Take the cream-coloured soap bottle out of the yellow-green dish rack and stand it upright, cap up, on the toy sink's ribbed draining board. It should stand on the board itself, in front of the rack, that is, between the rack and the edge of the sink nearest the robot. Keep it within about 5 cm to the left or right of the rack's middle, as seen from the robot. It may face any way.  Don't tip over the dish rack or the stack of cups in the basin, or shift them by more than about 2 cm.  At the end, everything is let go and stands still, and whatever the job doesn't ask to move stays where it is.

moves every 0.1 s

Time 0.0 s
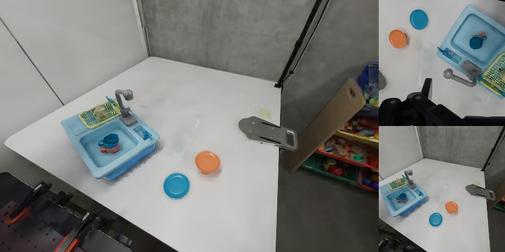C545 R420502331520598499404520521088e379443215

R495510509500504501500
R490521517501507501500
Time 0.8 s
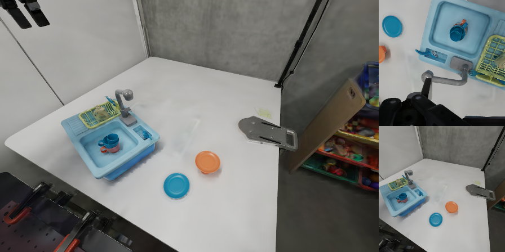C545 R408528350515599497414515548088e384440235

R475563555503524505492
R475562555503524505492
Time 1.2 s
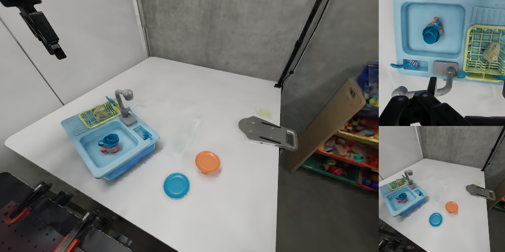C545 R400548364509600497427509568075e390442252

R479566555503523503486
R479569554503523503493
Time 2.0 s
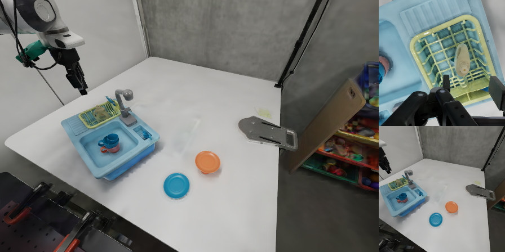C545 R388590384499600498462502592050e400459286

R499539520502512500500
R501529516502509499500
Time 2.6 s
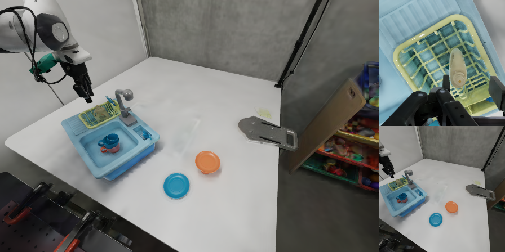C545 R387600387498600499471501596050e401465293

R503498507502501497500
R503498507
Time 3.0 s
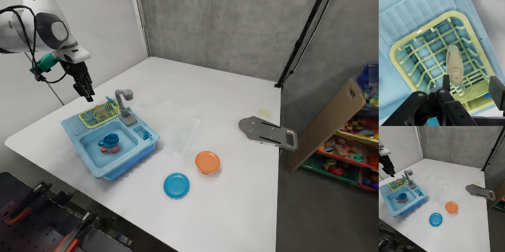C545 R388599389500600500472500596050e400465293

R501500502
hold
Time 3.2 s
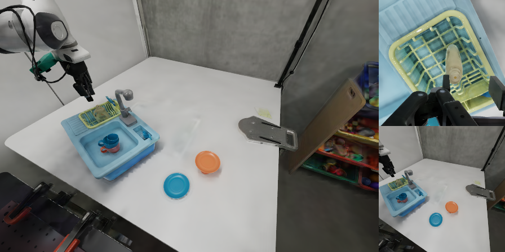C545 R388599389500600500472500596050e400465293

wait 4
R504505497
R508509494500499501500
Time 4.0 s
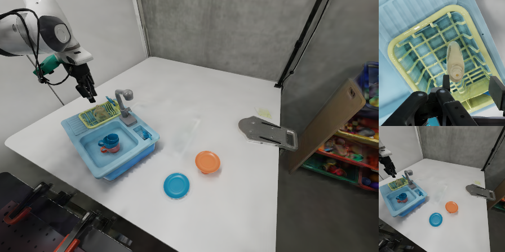C545 R390602389501600500472500596050e400466294

R507532491499496501500
R504537493500497501500
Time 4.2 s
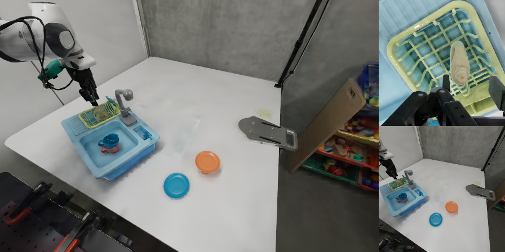C545 R391606388501600500471500596050e401468296

R501538495
R500536496
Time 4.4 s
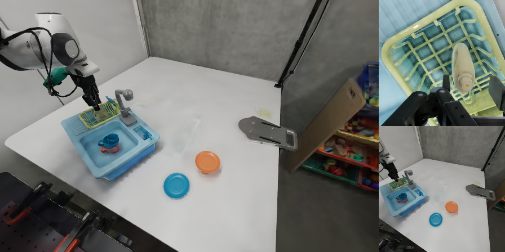C545 R391612387500600500471500596050e402471298

R500530497
R499525499
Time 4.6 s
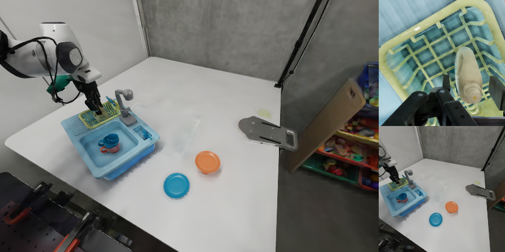C545 R391617386500600500470500595050e402473300

R500517501
R500512502
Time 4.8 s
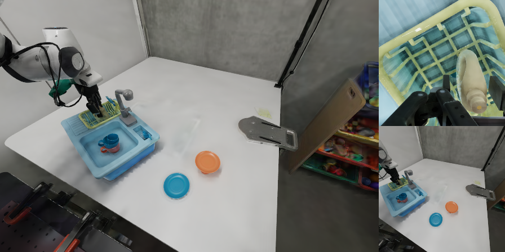C545 R391620386500600500470500595050e402475301

R500507502
R500505502
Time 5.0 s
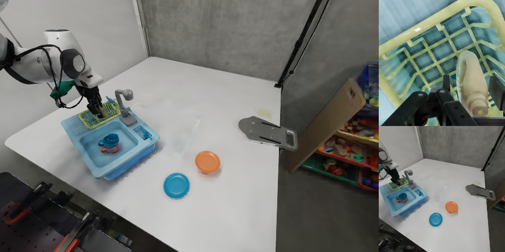C545 R391622386500600500470500595050e402476302

R501502502
R501501502
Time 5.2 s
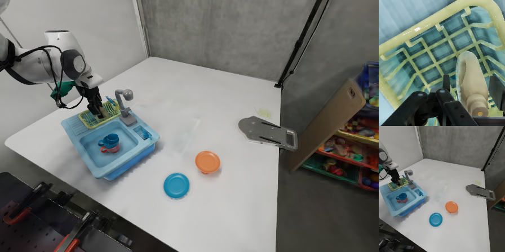C545 R391622386500600500470500595050e402476302

hold
hold
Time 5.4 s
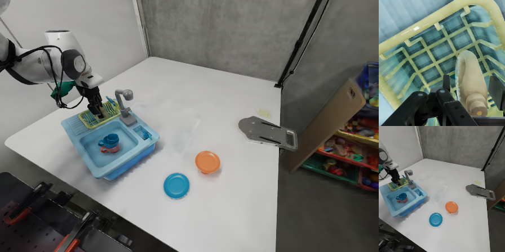C545 R391622387500600500470500595050e402476302

R500500500500499500460
R500500500500499500460
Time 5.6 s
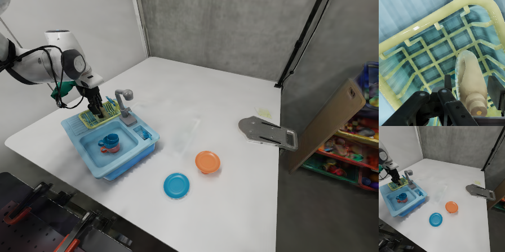C545 R391622387500600500470500595042e402476302

R500500500500499500460
R500500500500500500464
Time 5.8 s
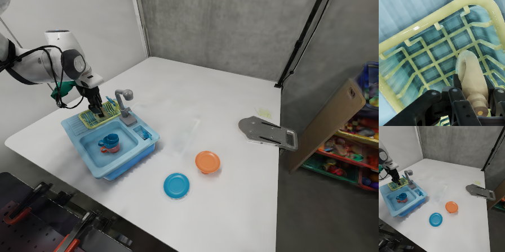C545 R391622387500600500470500595027e402476302

R500500500500500500472
R500500500500500500474
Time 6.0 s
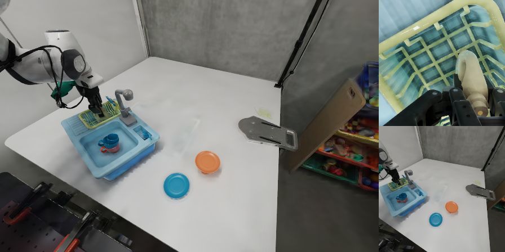C545 R391622387500600500470500595027e402476302

R500500500500500500474
R500500500500500500474
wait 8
R500495497
R499489495
R499479493500502500490
R499468491500505500490
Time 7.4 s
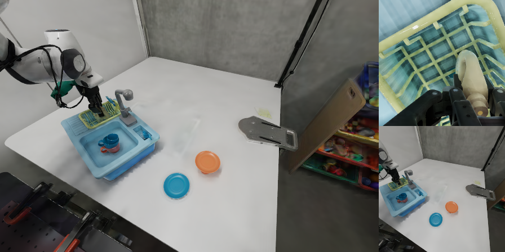C545 R391621387500600501470499595027e401476302

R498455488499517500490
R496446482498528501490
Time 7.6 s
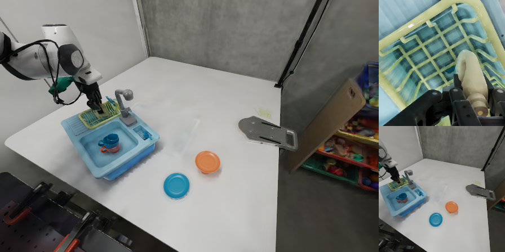C545 R391616389500600502477498597025e401473300

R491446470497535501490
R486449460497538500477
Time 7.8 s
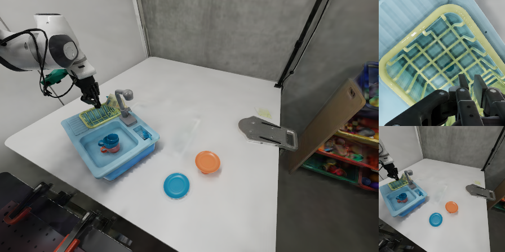C545 R390609388499600503494497600010e399468296

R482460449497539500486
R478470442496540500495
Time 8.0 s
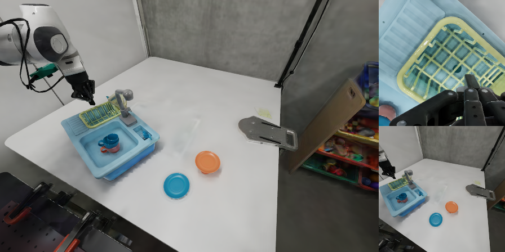C545 R387604383500600502514498599000e396464292

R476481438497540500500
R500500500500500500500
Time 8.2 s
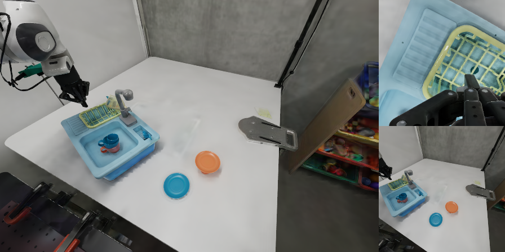C545 R383603377500600501529499596000e393460289

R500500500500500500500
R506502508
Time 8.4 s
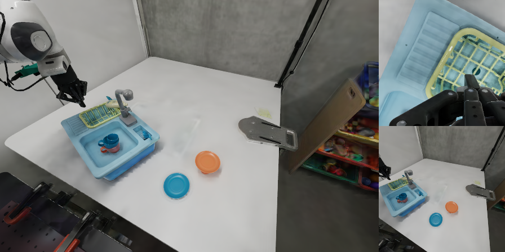C545 R383602377501600502528498596000e393460288

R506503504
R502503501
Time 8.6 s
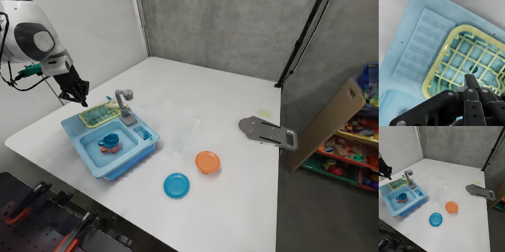C545 R384602378501600502529498596000e393460289

hold
hold
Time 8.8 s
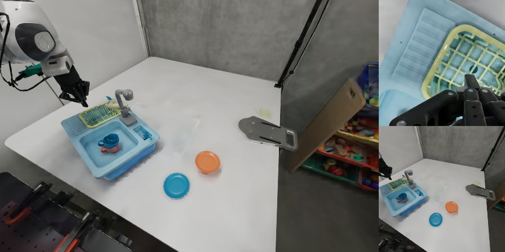C545 R384603378501600502529498596000e393460289

hold
hold
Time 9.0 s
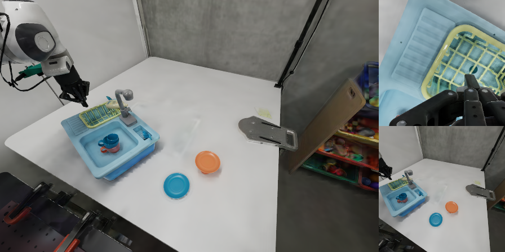C545 R384603378501600502528498596000e393460289

R504499508499498503540
R508498516500497504540
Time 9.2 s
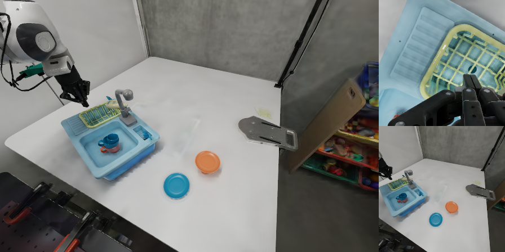C545 R385603379500600502527498596009e394461290

R516498530500491514540
R522498539500485522540
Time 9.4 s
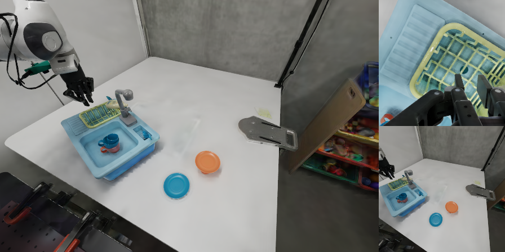C545 R387602383495600503522498598028e397462291

R530500544500480528540
R535502547501477531540
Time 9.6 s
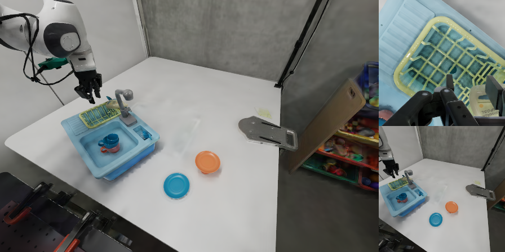C545 R393601389482598502512500599048e405466293

R533505540501479530537
R528507535502480529528
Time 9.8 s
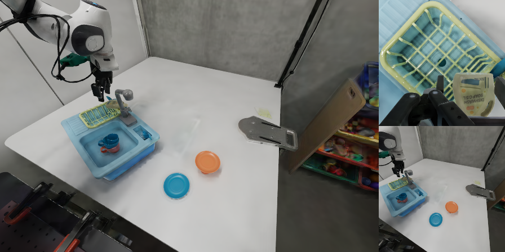C545 R401602394468595500501501600067e415473296

R518507525501484524518
R510506518501487520508
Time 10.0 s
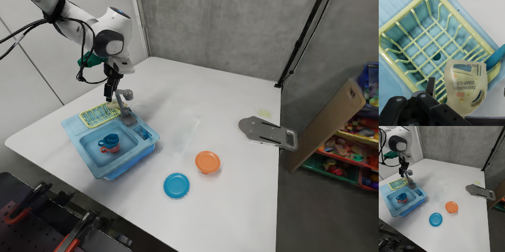C545 R406604397458591498492499600081e422479298

R500503512500492513500
R493499509500496508500
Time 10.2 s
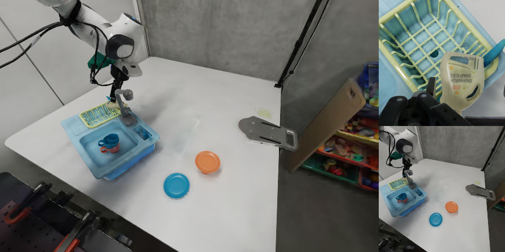C545 R408605398453588497489498599080e425484299

R490496505499498505500
R489493502499499503500
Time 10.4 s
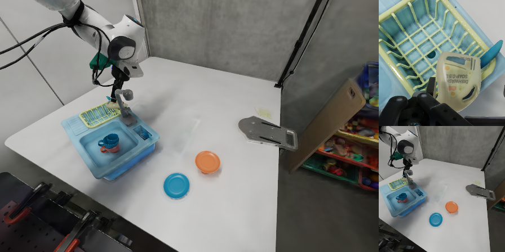C545 R407606399452587497488497599080e426486299

R491493500498499503500
R493494499498499502500
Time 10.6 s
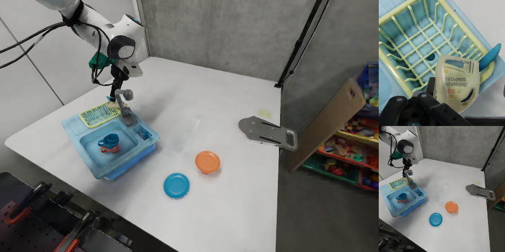C545 R406605399451587496487497599080e425486299

R495495499
R497498500
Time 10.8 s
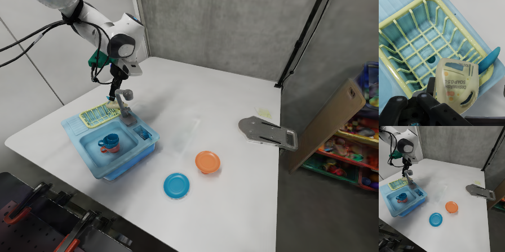C545 R406604399450587495487498599080e425486299

R498500500
hold
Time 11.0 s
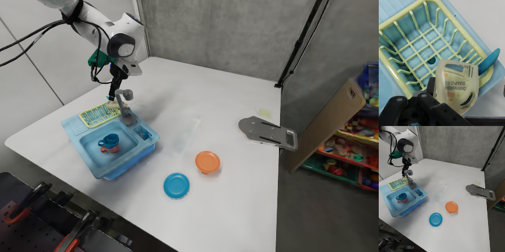C545 R405604399450586495487498599080e425486300

hold
hold
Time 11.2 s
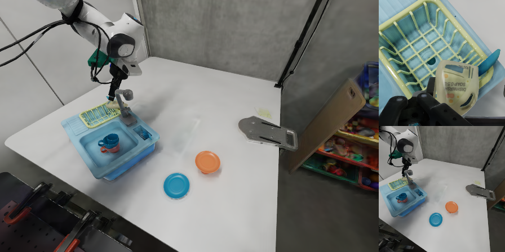C545 R405604399450586495487498599080e425486300

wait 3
R500505496
R498511493
R498519492
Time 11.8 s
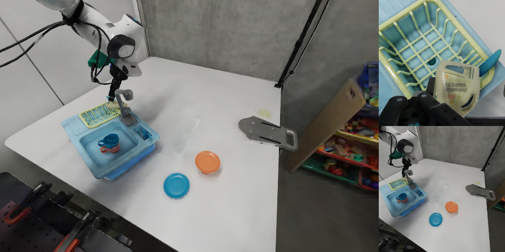C545 R405605399449586494487499599080e425486300

R498525492
R499527495
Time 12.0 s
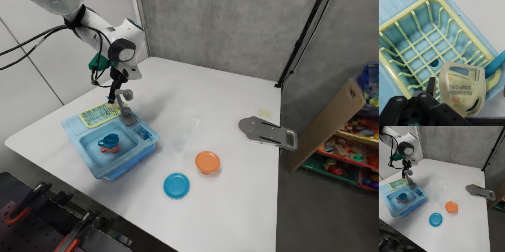C545 R404608398449586493487500599080e426488301

R501527497
R502523499503500498500
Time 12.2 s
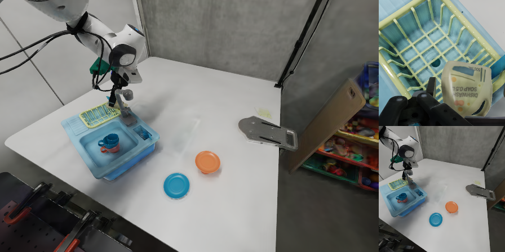C545 R403612397448585493487501599080e426490301

R503519501503500498500
R503513502503500498500
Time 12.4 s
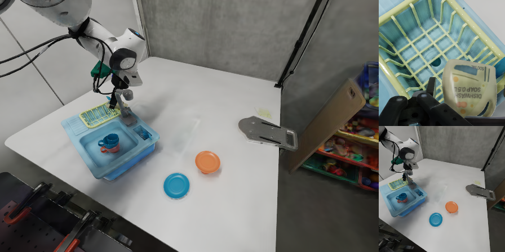C545 R403614397448585493488501599080e426491302

R504509502503499498500
R504506503503499498500
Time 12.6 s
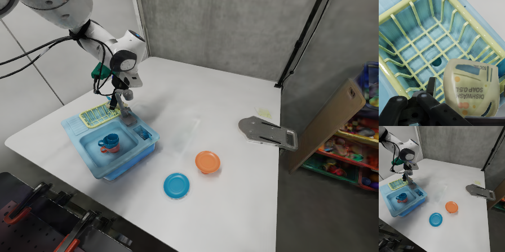C545 R403615396448585493488501599080e426491302

R504504504503499498500
R504504504503499498500
R504504504503499498500
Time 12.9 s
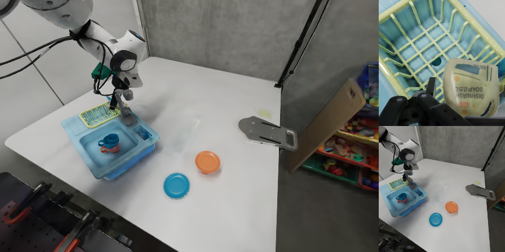C545 R403615396448585493488500599080e426492302

R503504503503499498500
R503504503503499498500
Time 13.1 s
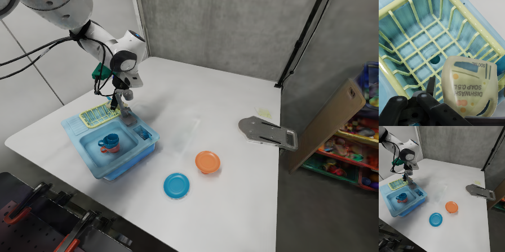C545 R404616397449586494487499599080e426492302

R501502501
hold
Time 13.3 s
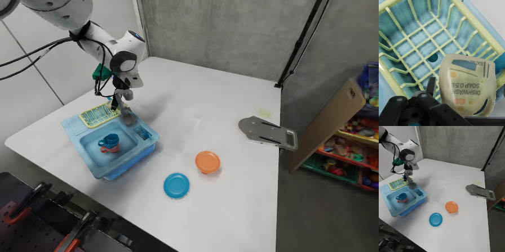C545 R404616398450586495487498599080e426492302

R500500498
R500500497
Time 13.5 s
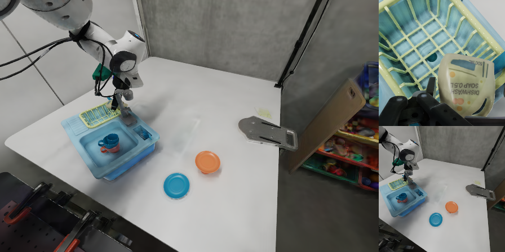C545 R404616398450586495487498599080e426492302

R500500497
R500500497
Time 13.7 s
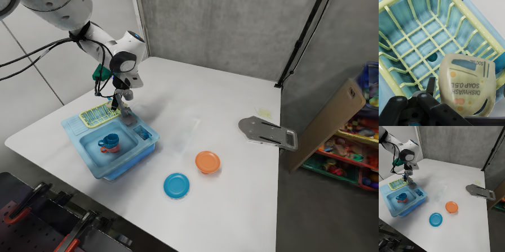C545 R404616398450586495487498599080e426492302

R500499497
R500498498
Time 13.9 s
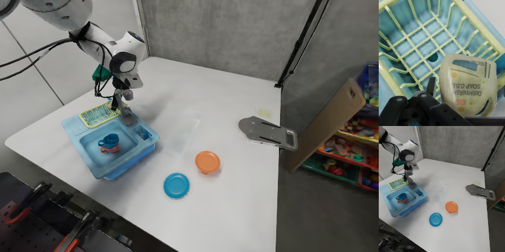C545 R404617398450586495487498599080e426492302

R501498498
R501497499
R501497499
R501497499
R501497499
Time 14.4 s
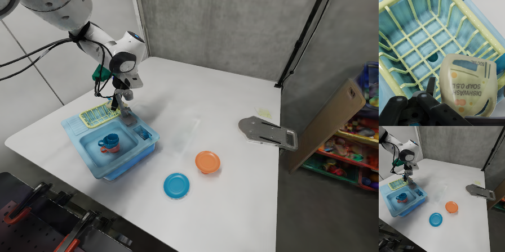C545 R404616398450586495487498599080e426492302

R501498498
R500499498
